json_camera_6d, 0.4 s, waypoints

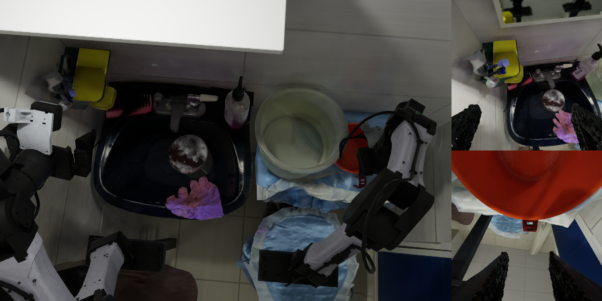R 389 59 992, 1 48 88, 99 -11 5, 43. L -289 -36 670, 17 -59 79, 98 22 -5, 94. Camera 1139, 0 -21 -98
{"right": {"position": [0.389, 0.059, 0.992], "rotation": [-0.122, -0.868, 0.481, 0.992, -0.114, 0.046], "gripper": 0.043}, "left": {"position": [-0.289, -0.036, 0.670], "rotation": [0.142, -0.781, -0.608, 0.975, 0.216, -0.051], "gripper": 0.094}}

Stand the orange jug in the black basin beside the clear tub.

{"right": {"position": [0.391, 0.069, 0.983], "rotation": [-0.099, -0.840, 0.533, 0.995, -0.100, 0.026], "gripper": 0.044}, "left": {"position": [-0.289, -0.036, 0.670], "rotation": [0.142, -0.781, -0.608, 0.975, 0.217, -0.051], "gripper": 0.094}}
